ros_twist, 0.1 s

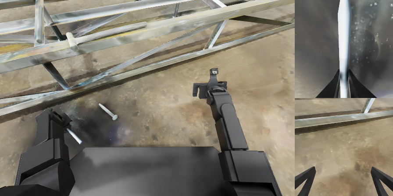R 600 -282 233, 82 -9 -56, -1 -99 15, 99. L 423 431 58, -3 -3 -100, 76 -65 0, 14. Base. Camera 218 23 764, 50 -2 -87, -1 -100 2

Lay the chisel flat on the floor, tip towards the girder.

right_twist: {linear: {x: 0.000, y: 0.000, z: 0.000}, angular: {x: 0.00, y: 0.00, z: 0.00}}
right_gripper: {position: 0.099}
left_twist: {linear: {x: -0.057, y: 0.042, z: -0.006}, angular: {x: 0.02, y: 0.05, z: -1.00}}
left_gripper: {position: 0.000}
cmd_vel: {linear: {x: 0.000, y: 0.000}, angular: {z: 0.00}}
